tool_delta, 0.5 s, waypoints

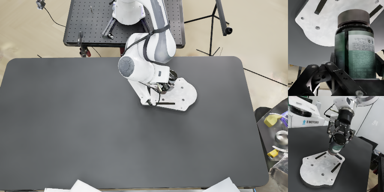R 117 965 571, 51 80 31, -52 0 85, 64. Camera 1109, 0 89 45, 100 0 0

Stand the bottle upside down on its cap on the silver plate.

R493478539489459489460
